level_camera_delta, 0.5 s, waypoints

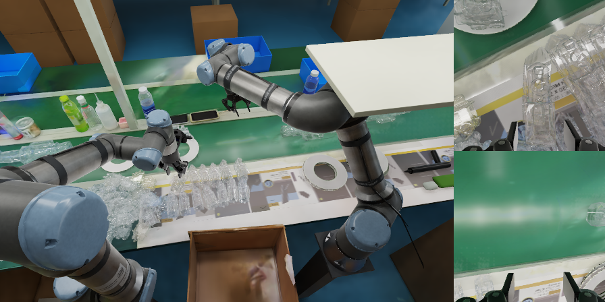R 75 755 853, 37 91 -19, 92 -33 23, 52. L -217 845 571, 0 100 -1, 96 0 -27, 50. Camera 960, 0 77 63, 100 0 0

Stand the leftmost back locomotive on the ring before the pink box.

R500500500 L502541504501496500501
